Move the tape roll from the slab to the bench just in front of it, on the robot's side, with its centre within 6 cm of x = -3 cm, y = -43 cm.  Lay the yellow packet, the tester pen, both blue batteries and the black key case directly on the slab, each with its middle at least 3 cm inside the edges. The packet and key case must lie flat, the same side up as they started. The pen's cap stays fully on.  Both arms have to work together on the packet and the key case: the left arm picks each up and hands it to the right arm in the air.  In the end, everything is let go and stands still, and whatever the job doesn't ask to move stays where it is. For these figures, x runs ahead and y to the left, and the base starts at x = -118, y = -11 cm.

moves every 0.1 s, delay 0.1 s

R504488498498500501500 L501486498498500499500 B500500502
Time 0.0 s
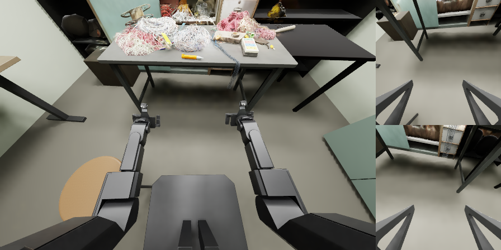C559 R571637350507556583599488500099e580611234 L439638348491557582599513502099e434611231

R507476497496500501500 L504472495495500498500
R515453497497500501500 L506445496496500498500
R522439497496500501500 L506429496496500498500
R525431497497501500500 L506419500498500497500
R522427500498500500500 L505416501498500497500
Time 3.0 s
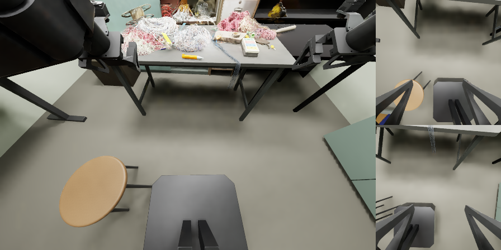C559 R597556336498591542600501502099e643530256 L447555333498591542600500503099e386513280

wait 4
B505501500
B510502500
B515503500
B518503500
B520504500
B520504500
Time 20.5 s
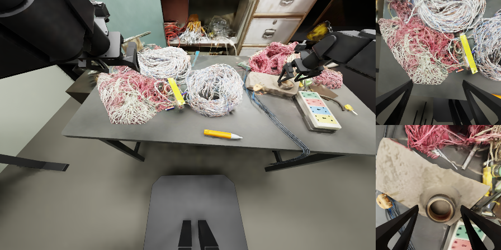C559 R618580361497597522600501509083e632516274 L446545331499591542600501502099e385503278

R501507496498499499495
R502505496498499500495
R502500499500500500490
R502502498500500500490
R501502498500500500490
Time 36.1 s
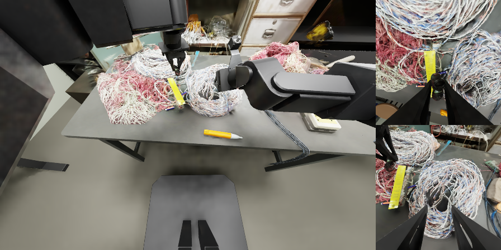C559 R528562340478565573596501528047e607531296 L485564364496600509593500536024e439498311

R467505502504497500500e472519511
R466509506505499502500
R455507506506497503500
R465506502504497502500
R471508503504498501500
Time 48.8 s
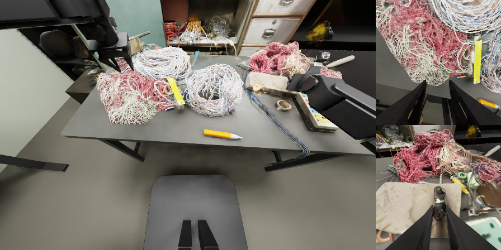C559 R623579359526553581595499470024e637545251 L441552344497598517598499520045e394487284

R503509500
R501505501
R502501501
R503501501500501500514
R503500501500501500514
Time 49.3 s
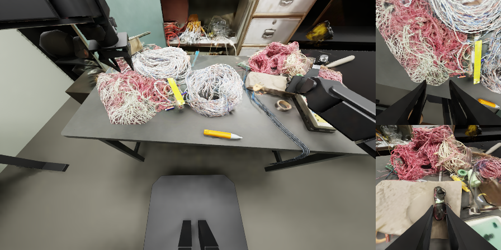C559 R624581359526553581595500469026e636547250 L441552344497598517598499520045e394487284

R502500501500501500510
hold
hold
hold
hold
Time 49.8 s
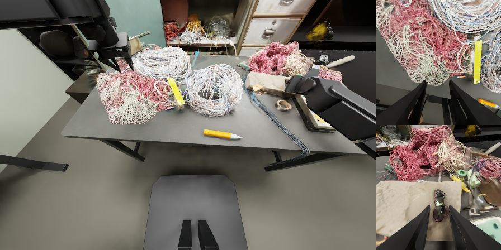C559 R624581360527553580595500469037e636547251 L441552344497598517598499520045e394487284

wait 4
R499486500
R498473500
R487458495500494500500
R474447489500489500500
R471460481498485500500
R466478479495482501500
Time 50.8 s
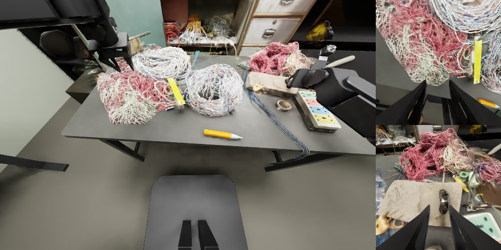C559 R619572356520559579597500476037e638542250 L441552344497598517598499520045e394487284

R477490485496488500500
R479494484496488500500
R472498479493484500500
R482496482495489499500
R480494482495489499500
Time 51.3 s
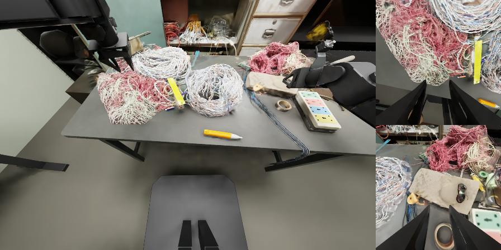C559 R606569349500566575600501499037e641536246 L441552344497598517598499520045e394487284

R471498478492484499500e504491493
R478495483495488499500e503493494
R480495483496489499500
R474496478493485498500
R480494483496489498500
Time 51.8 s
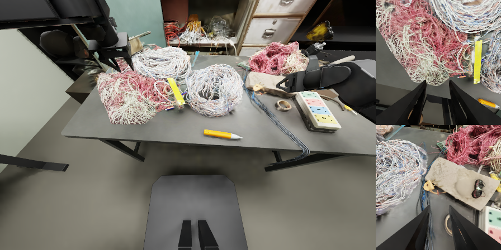C559 R595570342486574566598501520037e642534244 L441552344497598517598499520045e394487284

R479495483496488498500
R473496478493484497500
R480494483496489498500
R478494484496488498500
R472497478493484497500
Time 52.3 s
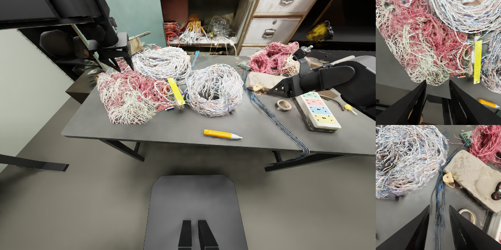C559 R585570334477581554592500539037e642532245 L441552344497598517598499520045e394487284

R477495484497489498500
R476496483497488498500
R468499477493483496500
R472496484496487499500
R469496484497486499500
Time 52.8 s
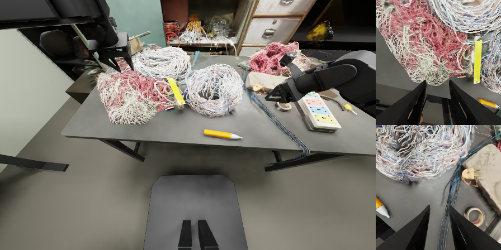C559 R576570326473587541582499557037e642532248 L441552344497598517598499520045e394487284

R469499477494484496500
R471496484497487499500
R469496482497486498500
R470499477495483495500
R471496483498486498500e495489518
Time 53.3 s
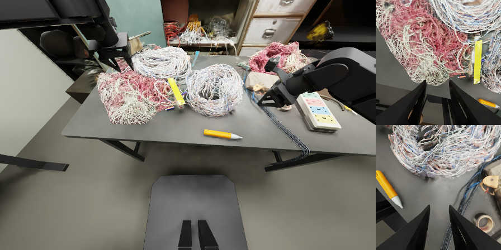C559 R568571320472592529571500570037e639534253 L441552344497598517598499520045e394487284

R471497482497486498500e495486521
R474498476495483493500
R479498481497488496500
R470498480497486497500
R471499476496483494500e487487529
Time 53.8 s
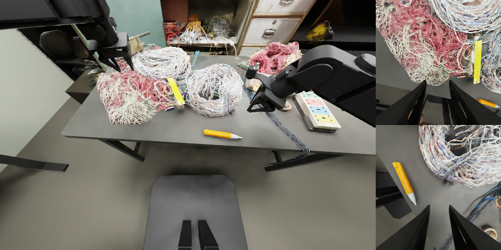C559 R555571312475595516552500585037e635533265 L441552344497598517598499520045e394487284

R473496482498486497500e490480525
R477497480499486495500
R474500475497484493500
R474501478497486496500e484489526
R476499482499489498500e485484523
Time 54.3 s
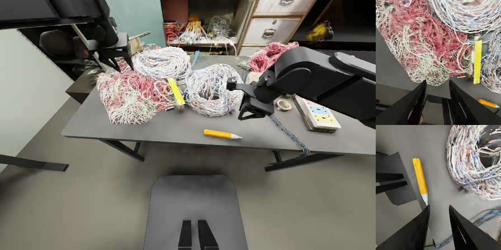C559 R542572304481598506532501595037e628530277 L441552344497598517598499520045e394487284

R486502483499492496500
R482506479499491497500
R481505480499491498500e483489520
R486504483499493498500e487482518
R495502489500495497500
